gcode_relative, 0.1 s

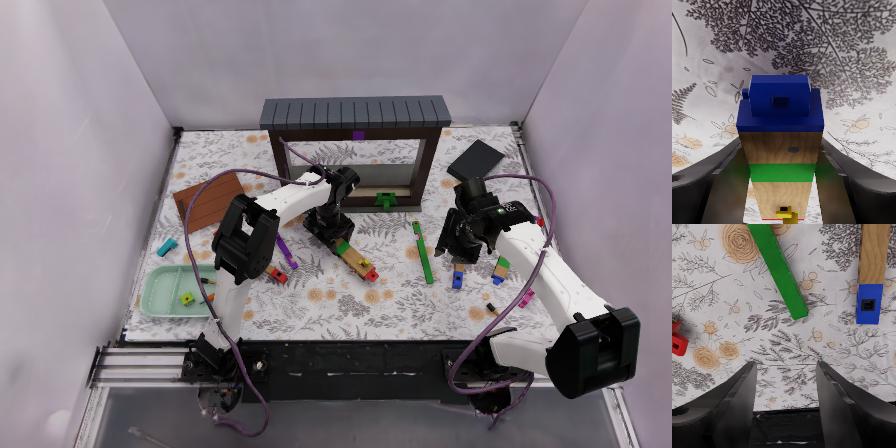R 228 -218 132, 35 9 -93, -33 -92 -21, 39. L 306 38 32, -1 2 -100, 70 -71 -2, 40. Camera -179 23 949, 51 2 -86, 0 -100 -2

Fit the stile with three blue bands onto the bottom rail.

T1 G91 G1 X-1.2 Y-19.7 Z5.7 A-3.9 B-3.1 C3.5 S39.8
T2 G91 G1 X0.3 Y0.1 Z-0.4 A0.0 B0.0 C0.0 S0.0
